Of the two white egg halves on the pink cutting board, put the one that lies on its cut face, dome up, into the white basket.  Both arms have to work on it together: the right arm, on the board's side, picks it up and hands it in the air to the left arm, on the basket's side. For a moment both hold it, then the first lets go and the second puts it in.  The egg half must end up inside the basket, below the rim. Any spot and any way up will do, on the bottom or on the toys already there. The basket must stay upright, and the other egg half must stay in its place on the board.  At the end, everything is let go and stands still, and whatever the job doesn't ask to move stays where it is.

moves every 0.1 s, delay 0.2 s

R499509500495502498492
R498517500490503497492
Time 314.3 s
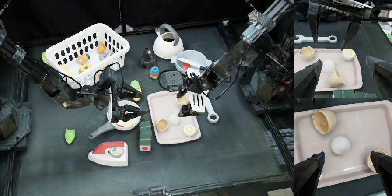C550 R523713420453587514499484599060 L498695410597521510513490401060

R496530501488505496495
R494537501487505497500
R494535500492503498500
R494529500496501499500
R496518500
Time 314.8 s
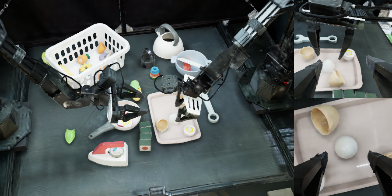C550 R521725420458591503504498600052 L498695410597521510513490401060

R498511499
R498505500500500501472
R499502501500500500472
R499499500500500501483
R500500500499500500488
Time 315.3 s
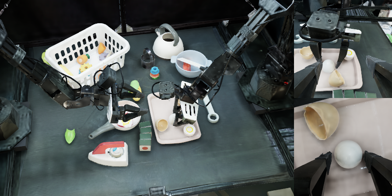C550 R521730420459591503504499600040 L498695410597521510513490401060

R500500500499500500488
R500500500500500500488
hold
hold
hold
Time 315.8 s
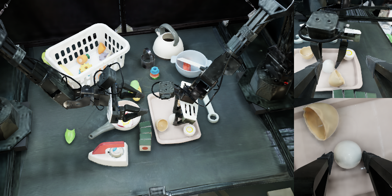C550 R520731420458591502504499600037 L498695410597521510513490401060

hold
R499493500 L499497502496499500500
R500488500 L499495504492498500500
R497474500501500503490 L497489510483496500500
R493462500502499506490 L496482515477494499500
R488451501505497511490 L495480520472492500500
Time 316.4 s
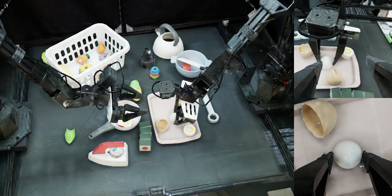C550 R521729421460591504505498600037 L497695410597523510514483402060

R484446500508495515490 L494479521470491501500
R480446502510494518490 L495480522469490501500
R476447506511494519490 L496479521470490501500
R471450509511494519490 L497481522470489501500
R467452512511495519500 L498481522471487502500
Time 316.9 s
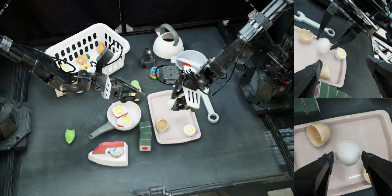C550 R517712424446583512502488599031 L494690417595531511528442423060

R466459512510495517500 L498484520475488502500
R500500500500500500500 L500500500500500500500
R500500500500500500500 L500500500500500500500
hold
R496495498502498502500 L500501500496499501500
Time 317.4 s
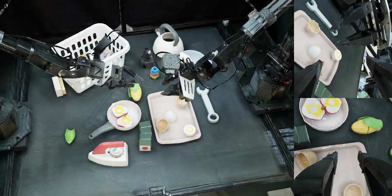C550 R509701429433572518501477597025 L492687423592538513539423449060

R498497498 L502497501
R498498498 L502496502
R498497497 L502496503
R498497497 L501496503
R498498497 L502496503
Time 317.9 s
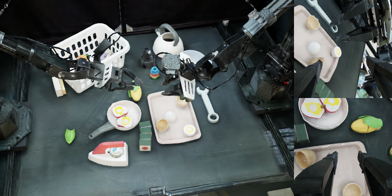C550 R509701429432572518500476597025 L492688422591540511540422451060

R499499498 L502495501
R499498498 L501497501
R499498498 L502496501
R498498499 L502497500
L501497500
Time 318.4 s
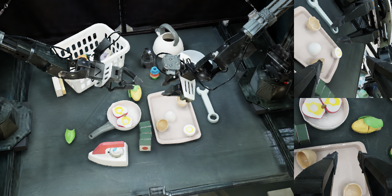C550 R509701428432571518500476597025 L492688423591540512540422451060

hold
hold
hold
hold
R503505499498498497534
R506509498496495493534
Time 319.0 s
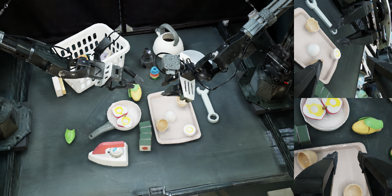C550 R509700428432571517500476597025 L492687423591539512540422451060

R512518496493491488522
R515524497490490484505
R518530496488489482500
R520535495487490480500
R518532496489494483500
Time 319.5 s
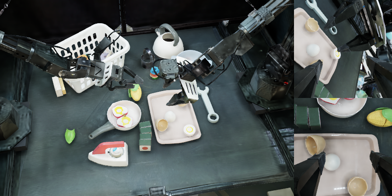C550 R513707425443582503481483597058 L492687423591539512540422451060

R514525496491497487500
R509515498494500493500
R505508500497501497500
R503503502
R503503503
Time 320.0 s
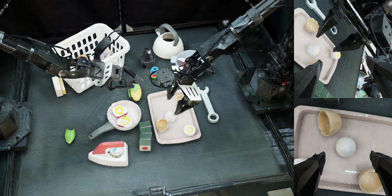C550 R518717423460591488469499595058 L492687423591539512540422451060

R503503503
R503503503
R502502503
R501501502
hold
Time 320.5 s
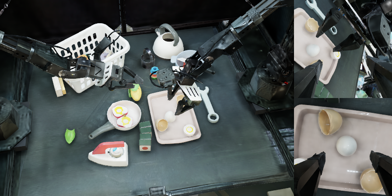C550 R519717423460591488470499595058 L492687423591539512540422451060

hold
hold
R499507500500500500493
R498514499500500500493
R498524499500500499495
R497529499
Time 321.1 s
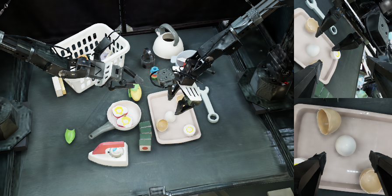C550 R519718423460591488470500595055 L492687423591539512540422451060

R497527498
R497523499
R498515499
R499510499
R501506500500500499473
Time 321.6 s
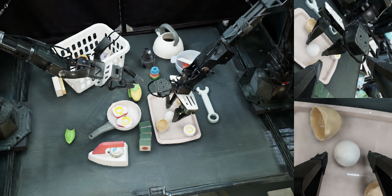C550 R517728423460591488470500595052 L492687423591539512540422451060

R500503500500500500473
R501502500500500500484
R501501500500500500489
R502502500500500499489
R502502500500500499489
